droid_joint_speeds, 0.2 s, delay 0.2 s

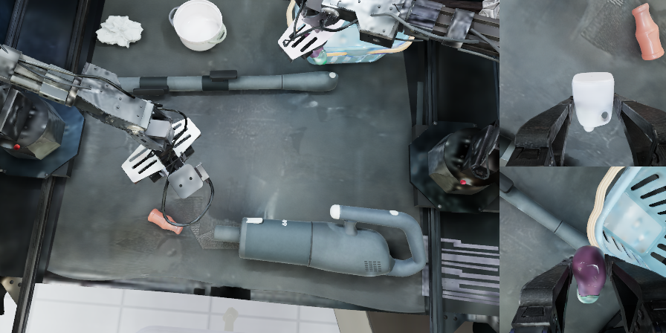R joints -22 2 9 -14 69 28, 186 -113 185, 27 7 -96, 69 -71 14, 32. L joints -9 0 30 -8 54 42, -66 141 94, -12 -9 -99, -69 72 2, 40. Camera -265 -30 906, 25 2 -97, 8 -100 1

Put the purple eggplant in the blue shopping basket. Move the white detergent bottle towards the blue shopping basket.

[-0.58, 0.08, 0.04, -0.16, 0.02, 0.52, 1.00, 0.26, 0.42, -0.39, 0.00, -0.03, -0.04, 1.00]
